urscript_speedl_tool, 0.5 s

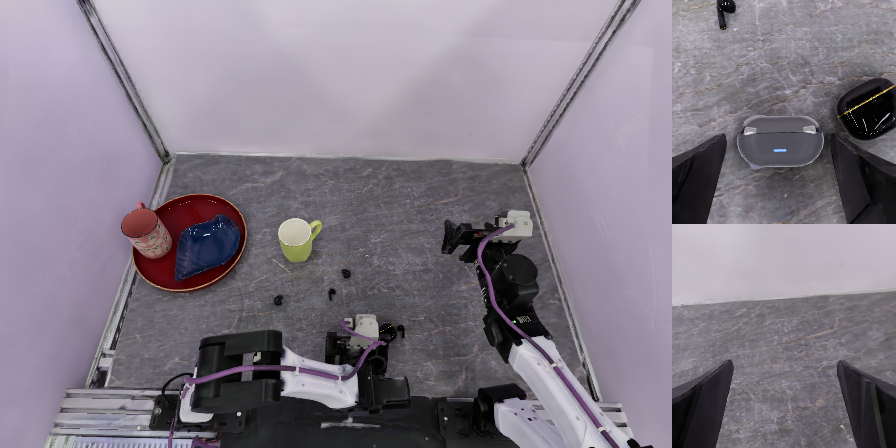R 290 688 441, -4 2 100, 99 13 3, 84. L 53 910 253, 1 50 87, 100 3 -2, 82. Camera 939, 1 84 54, 100 -1 0

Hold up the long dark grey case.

speedl(in_tool([0.000, 0.000, 0.000, 0.00, 0.00, 0.00]), a=5) # right
rq_move(0) # right
speedl(in_tool([-0.007, 0.001, 0.006, 0.00, 0.00, 0.00]), a=5) # left
rq_move(0) # left
